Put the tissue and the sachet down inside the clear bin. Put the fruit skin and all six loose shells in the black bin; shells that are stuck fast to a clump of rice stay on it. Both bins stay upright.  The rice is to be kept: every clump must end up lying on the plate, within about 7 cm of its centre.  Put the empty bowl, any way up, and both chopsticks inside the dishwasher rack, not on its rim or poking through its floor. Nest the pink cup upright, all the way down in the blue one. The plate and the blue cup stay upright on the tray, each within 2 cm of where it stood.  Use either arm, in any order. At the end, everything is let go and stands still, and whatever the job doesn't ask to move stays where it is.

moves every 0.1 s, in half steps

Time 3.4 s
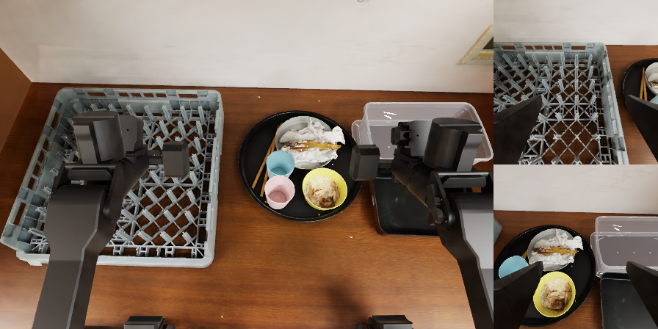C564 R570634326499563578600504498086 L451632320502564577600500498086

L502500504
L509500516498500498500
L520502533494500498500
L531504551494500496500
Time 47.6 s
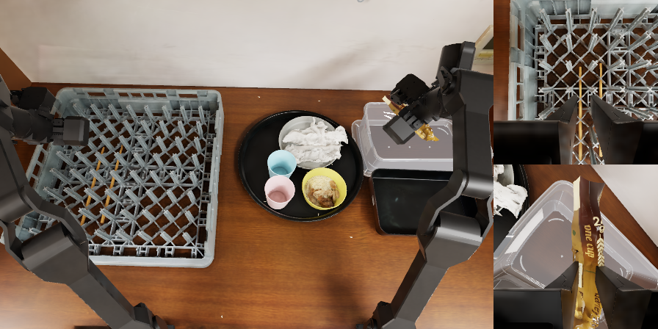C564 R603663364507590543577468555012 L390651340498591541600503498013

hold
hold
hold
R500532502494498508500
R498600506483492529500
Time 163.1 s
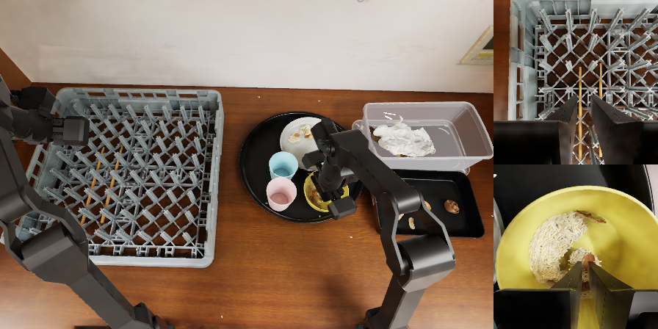C564 R552698323504600493531492405006 L390651340498591541600503498013

R507500484
R504500492
hold
R500490500
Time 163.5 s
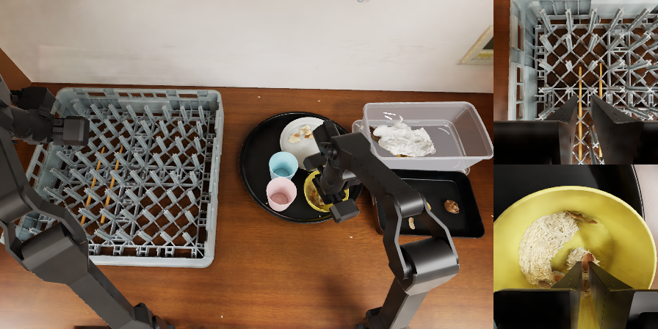C564 R553698321504600492531492405006 L390651340498591541600503498013

R500480500
R497472512506500506536
R493468526513500513536
R495480520510500509523
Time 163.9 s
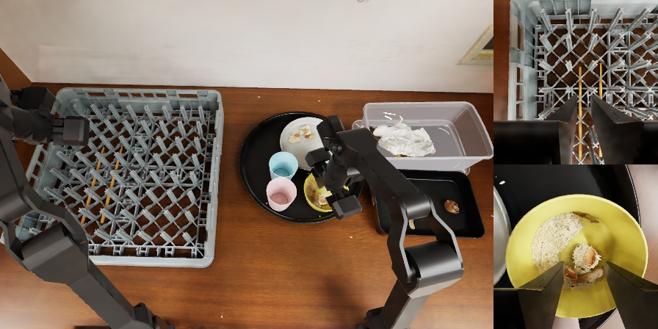C564 R552693323500600496531496405042 L390651340498591541600503498013

R496490508504500504500
hold
hold
R500500500
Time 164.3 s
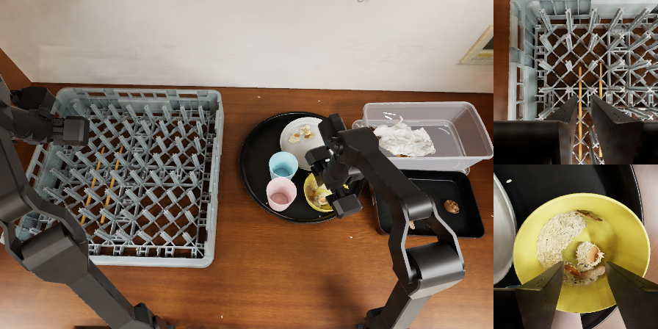C564 R552693324499600496532497405042 L390651340498591541600503498013

R500500500
hold
hold
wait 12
R502514498500498498500
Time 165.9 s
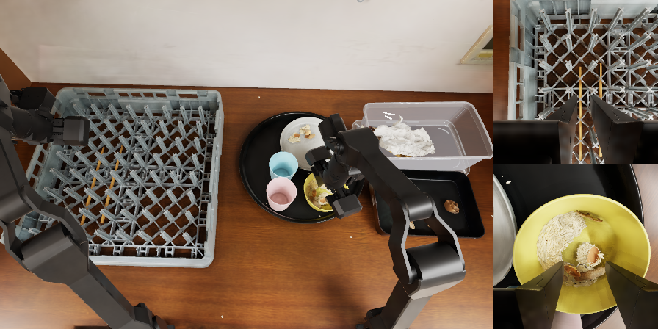C564 R552693324499600497531497405042 L390651340498591541600503498013

R504540492502494494500
R506546492504492494500
R504526496502496496500
R500506500
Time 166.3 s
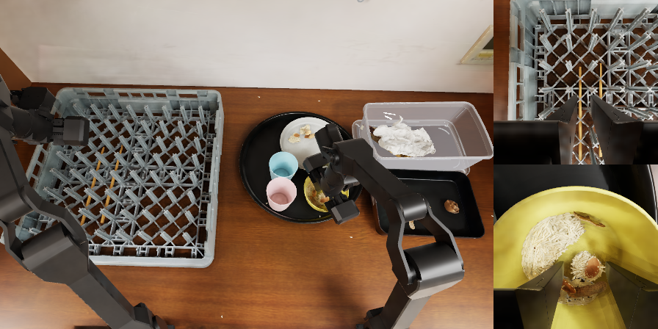C564 R553699322502600498535498406042 L390651340498591541600503498013

hold
hold
hold
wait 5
R500500500500500500479
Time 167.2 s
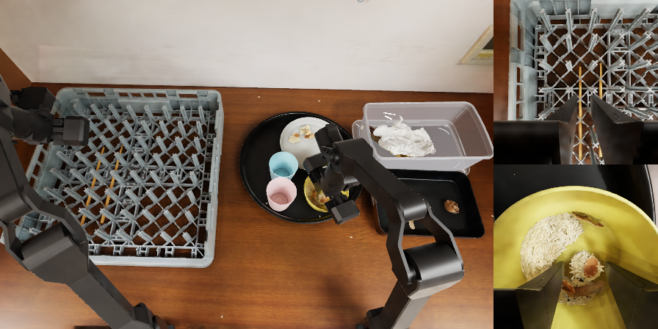C564 R553699322502600498535497406036 L390651340498591541600503498013

R500498500502498500479
R502500500500500500492
hold
hold
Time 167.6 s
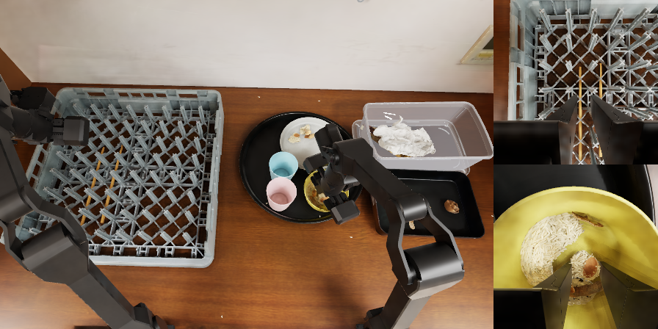C564 R553699322502600498535497406025 L390651340498591541600503498013

hold
R500462500500500500507
R500422498
R500400500
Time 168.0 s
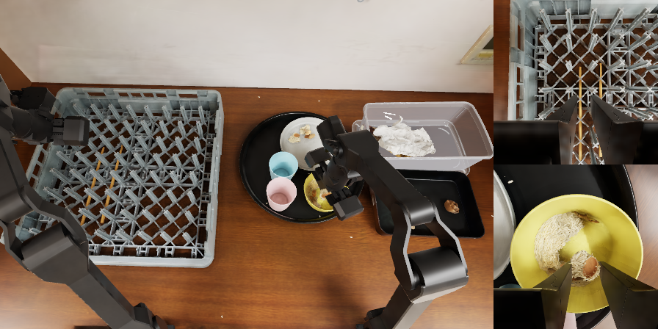C564 R553690322502600498535497406025 L390651340498591541600503498013

R502402498
R500440500
R500480500
hold
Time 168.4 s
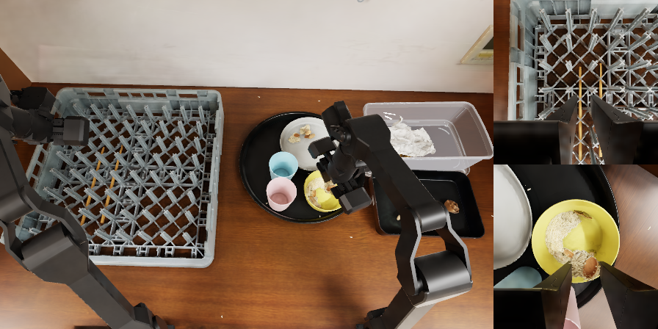C564 R553680323502600498535498406025 L390651340498591541600503498013

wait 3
R500500502502498500500
R499502514502490500500
R500504530504482500500
R496504546508474502500
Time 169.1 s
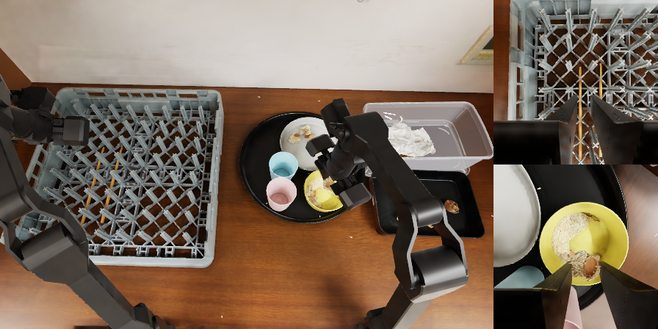C564 R552680326501600500542499409025 L390651340498591541600503498013

R499510558510466499500
R498514570514460499500
R500516578516456497500
R500518582516452495500
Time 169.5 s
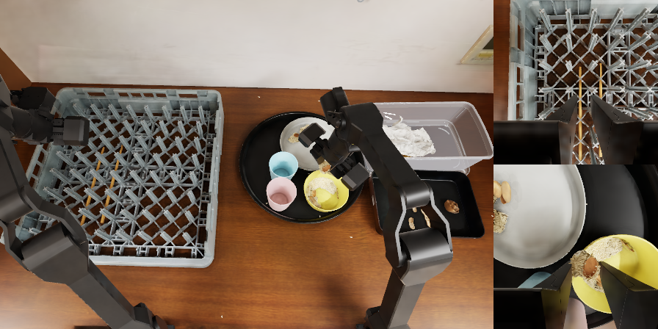C564 R552684340500600509566507425025 L390651340498591541600503498013

R502520586516448493500
R503522588516448493500
R506526586518448491500
R506526582517448489500
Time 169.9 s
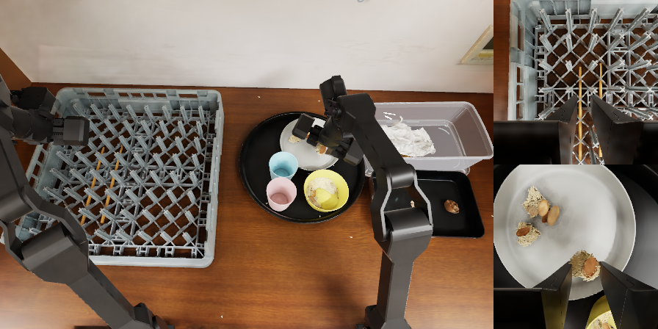C564 R552690357498598520588511454025 L390651340498591541600503498013

R508526580517452487500
R508524572515454487500
R507524564515460487500
R507520554513464489500
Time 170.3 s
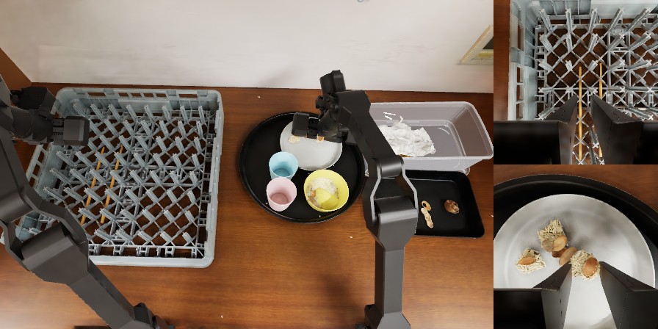C564 R553695370496596529599508485025 L390651340498591541600503498013

R506516544510472491500
R506512532508478494500
R503508520506488496500
R500504508502494498500
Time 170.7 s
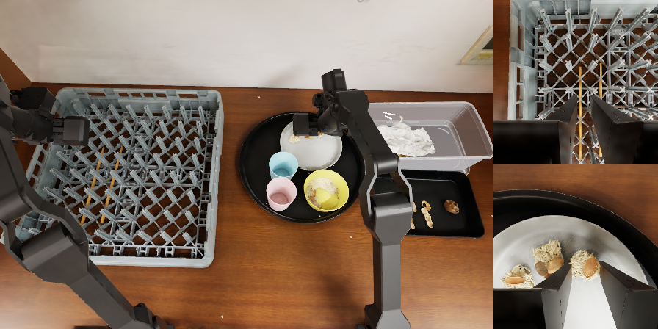C564 R554698375496594533600505498025 L390651340498591541600503498013

hold
hold
hold
hold
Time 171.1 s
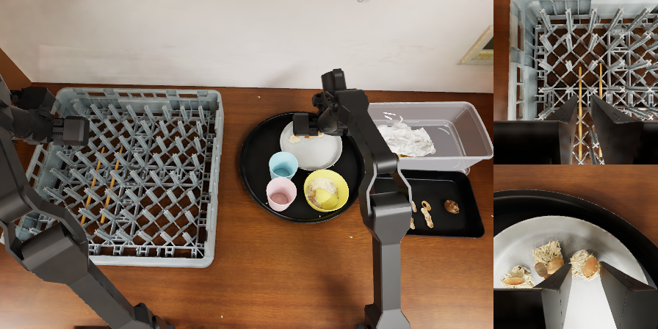C564 R554698375496594532600505498025 L390651340498591541600503498013

R500498500500500500514
R502498500500500500508
R500472500502500500500
R500448500504500500500
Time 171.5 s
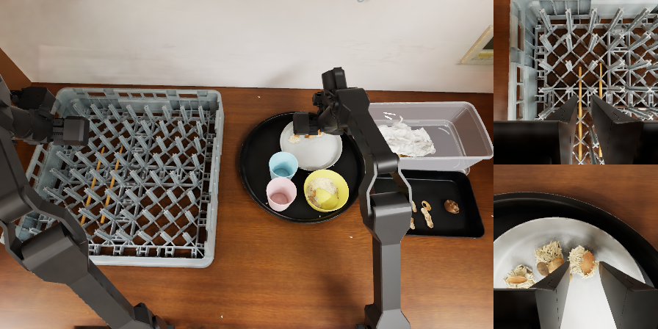C564 R554695376496594533600505498031 L390651340498591541600503498013

R500460500
R500484500
hold
hold
